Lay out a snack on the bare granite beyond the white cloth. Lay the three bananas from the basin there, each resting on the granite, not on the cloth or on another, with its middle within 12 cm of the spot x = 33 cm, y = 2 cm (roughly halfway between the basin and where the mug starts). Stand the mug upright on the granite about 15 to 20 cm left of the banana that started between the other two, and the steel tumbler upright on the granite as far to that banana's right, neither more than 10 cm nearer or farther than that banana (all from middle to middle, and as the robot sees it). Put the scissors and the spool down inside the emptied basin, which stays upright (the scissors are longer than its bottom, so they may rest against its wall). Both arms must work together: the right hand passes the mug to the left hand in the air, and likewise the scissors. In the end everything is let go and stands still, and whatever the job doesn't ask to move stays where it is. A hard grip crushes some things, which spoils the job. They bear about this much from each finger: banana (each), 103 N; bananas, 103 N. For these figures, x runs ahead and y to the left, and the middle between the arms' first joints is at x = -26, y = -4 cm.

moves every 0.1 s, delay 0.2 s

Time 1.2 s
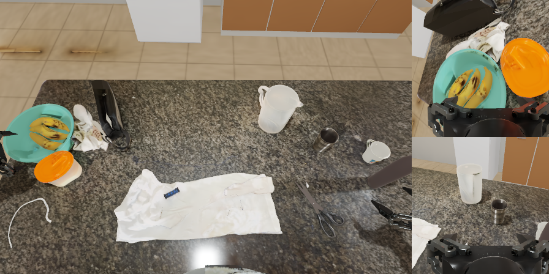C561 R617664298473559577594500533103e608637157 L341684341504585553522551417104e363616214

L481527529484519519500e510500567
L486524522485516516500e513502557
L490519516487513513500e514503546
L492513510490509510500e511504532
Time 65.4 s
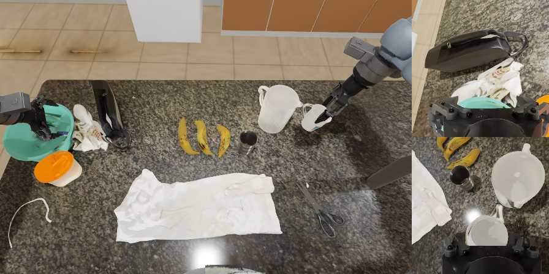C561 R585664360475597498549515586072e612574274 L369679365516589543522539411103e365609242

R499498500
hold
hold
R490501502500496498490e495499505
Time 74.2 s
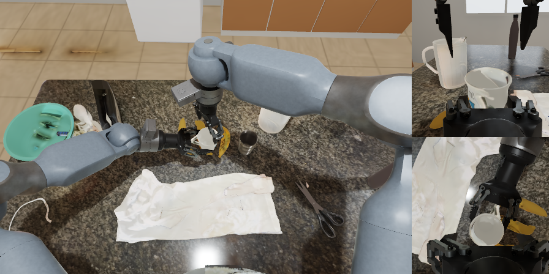C561 R495670347499600502453498588103e569575299 L502690349593533514515500401065e383617279

hold
L489505509500495500490e496501495
L458518530500482499490e488503484
L417534548499468499490e478506471
L386546549499461501490e475507463
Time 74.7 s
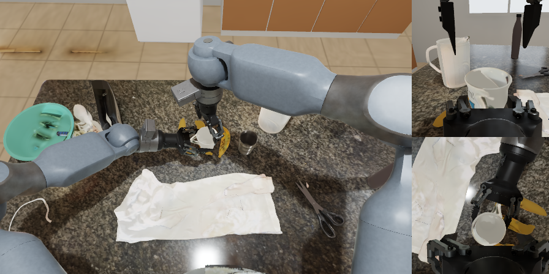C561 R495670348500600502453498588103e568574299 L499691353593532520521500402065e382618277

L384543536499463502490e478505465
L418529517499476501490e487503476
L467511504500491500490e495501491
L495501501
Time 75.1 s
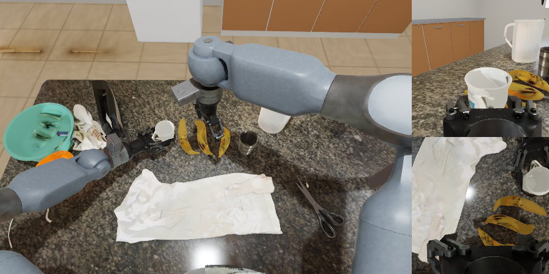C561 R495670348500600502453498588103e568574299 L453708371569534564568499426065e374620264

hold
L501498501
L501498501
hold
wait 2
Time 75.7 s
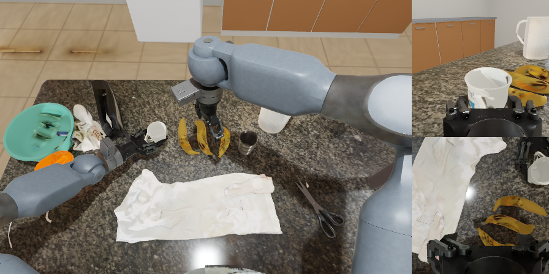C561 R495670348500600502453498588103e568574299 L452708371569533565569500427065e373620263

L500506500
L500513500
L499518500
L497518500
L497514500e506499511
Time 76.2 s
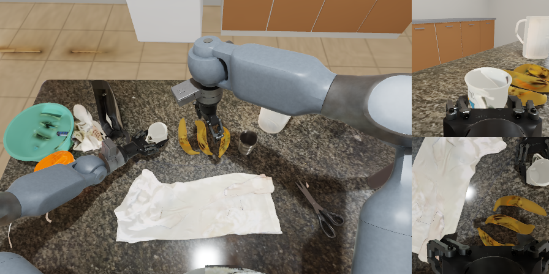C561 R495670348500600502453498588103e568574299 L453711371569533565568500427065e374621265

L498510500e506497510
L499504501500500501539
L498501501500499501539
L498501500500500500532
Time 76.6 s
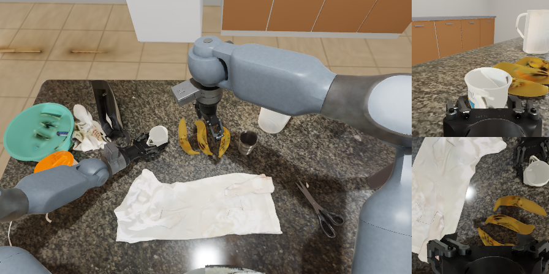C561 R495670348500600502453498588103e568574299 L453716371569533565569500427071e376622268

L500501499500500500513
L498502500
L499502499
hold
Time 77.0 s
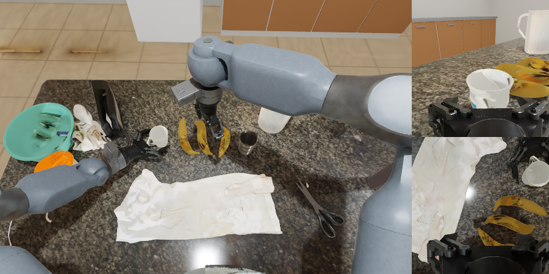C561 R495670348500600502453498588103e568574299 L452715372568533565569500428103e376622268

hold
L497497496
L494493494
L491490493
L493489493
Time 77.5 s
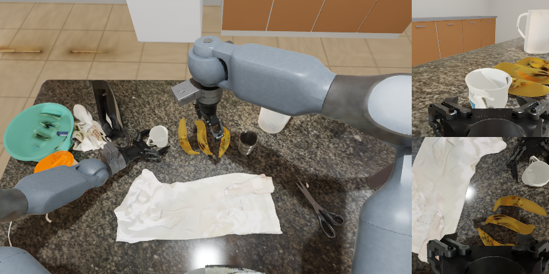C561 R495670348500600502453498588103e568574299 L452715371568533565569500428103e375621267

L493490493
L493490493
L492490492
L493489493
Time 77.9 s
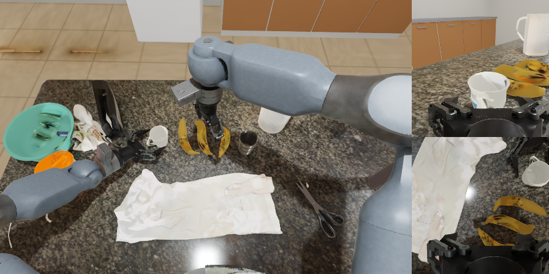C561 R495670348500600502453498588103e568574299 L448711368568533565569500428103e373619262

L497493496
L500497499
hold
hold
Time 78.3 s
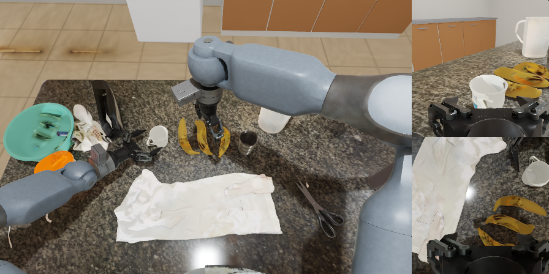C561 R495670348500600502453498588103e568574299 L446708366568533565569500428103e370617258

hold
L494492497e496497492
L480473489502500498500e489491473
L468453480505500495500e482488451
L468445472506500493500e482491439
L477448472506500493500e487496441
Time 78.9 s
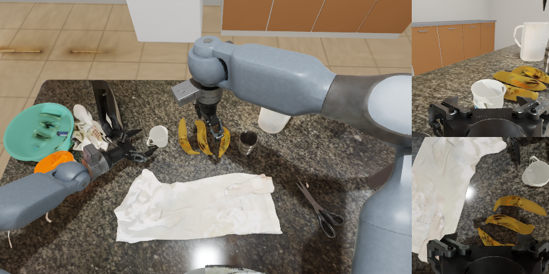C561 R495670348500600502453498588103e568574299 L441701362569530566569500427103e368615251

L489464480505500495500e494500460
L498483492503500498500e498501483
L502496498
hold
